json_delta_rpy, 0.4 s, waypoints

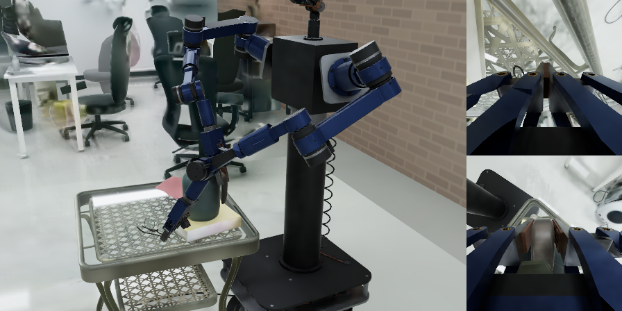R 361 70 215, -13 28 -95, 85 53 4, 26. L 583 61 33, 41 -32 -86, 76 63 13, 0. Base. Camera 1013 1522 887, -40 -85 -34, -90 43 0

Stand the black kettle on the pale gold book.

{"right": {"position": {"x": 1.8, "y": -1.7, "z": -0.2}, "rotation": {"roll": 0.0, "pitch": 0.0, "yaw": 0.2}, "grip": 0.55}, "left": {"position": {"x": -18.7, "y": 6.0, "z": 39.3}, "rotation": {"roll": -0.1, "pitch": 0.4, "yaw": 0.1}, "grip": 0.26}, "base": {"forward": 0.0, "left": 0.0, "turn_left": 0.1}}
